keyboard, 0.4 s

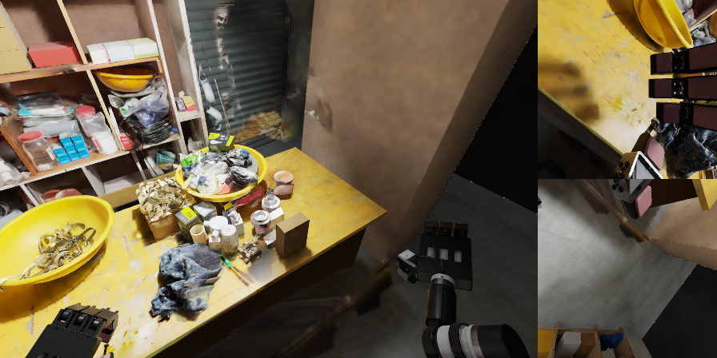R 458 671 418, -21 62 76, 97 6 21, 117, tips -37 85 167, 69 210 227, 67 239 202, 64 257 170. L -405 719 241, 75 47 47, 50 5 -86, 29, tips -20 -100 155, -25 -131 148, -38 -147 121, -39 -166 96. Base. Camera 816, 0 62 78, 100 0 0

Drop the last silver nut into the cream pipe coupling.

L> d7 r10 w20 k2 j1 x1
